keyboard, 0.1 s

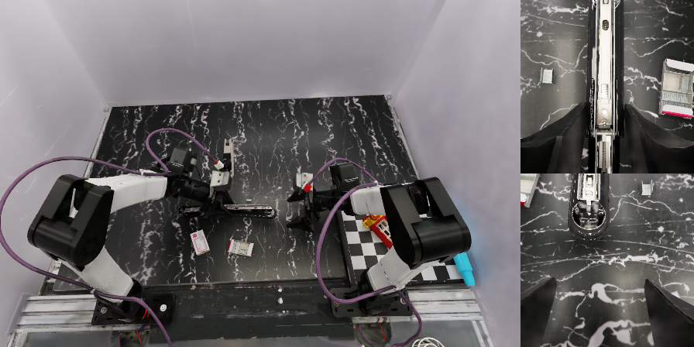R 70 792 381, -92 38 5, 7 2 100, 78. L -103 769 382, 87 48 -9, -4 -11 -99, 34. Camera 835, -2 84 55, 100 2 0

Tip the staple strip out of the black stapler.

L> x34
